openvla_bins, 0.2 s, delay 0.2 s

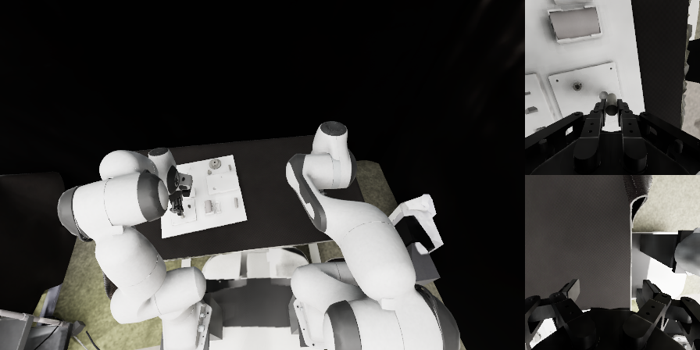R 190 61 1019, 0 57 82, 7 82 -56, 85. L -364 156 1242, 4 74 67, 3 67 -74, 15. Camera 1194, -1 -55 -83

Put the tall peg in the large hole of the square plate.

128 128 128 128 128 128 255 128 128 128 128 128 128 1
